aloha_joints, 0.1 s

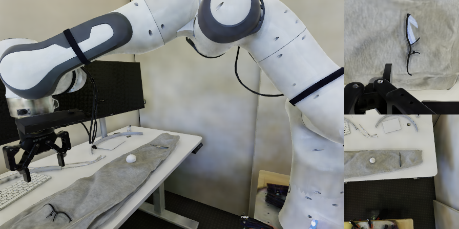R joints 18 38 11 -78 -8 116 31, 655 323 192, 0 1 -100, 0 100 1, 80. Camera 132 516 447, 48 -85 -23, -87 -48 -3
[0.315, 0.656, 0.191, -1.359, -0.138, 2.020, 0.544, 0.91]

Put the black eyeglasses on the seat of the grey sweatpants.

done
